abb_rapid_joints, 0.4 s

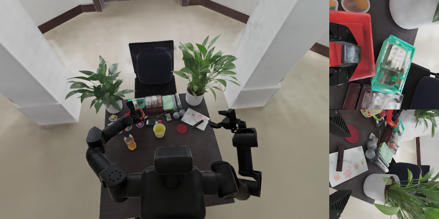R joints 7 -35 -26 -126 -12 57 59, 478 -332 217, 63 52 -58, 63 -77 0, 108. L joints -69 43 -91 -80 126 10 54, 612 239 42, 46 11 -88, 36 -93 8, 42. Camera -106 32 1323, 51 -2 -86, -4 -100 0
T_ROB_R: MoveAbsJ [7.2,-35.1,-25.8,-126.3,-11.7,56.6,59.1], vmax, fine, tool0;
T_ROB_R: g_MoveTo 107.8;
T_ROB_L: MoveAbsJ [-69.0,43.5,-90.5,-80.1,126.4,10.0,53.8], vmax, fine, tool0;
T_ROB_L: g_MoveTo 41.8;

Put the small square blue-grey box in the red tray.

T_ROB_L: MoveAbsJ [-69.0,43.4,-90.5,-80.0,126.4,9.8,54.0], vmax, fine, tool0;
T_ROB_L: g_MoveTo 51.8;
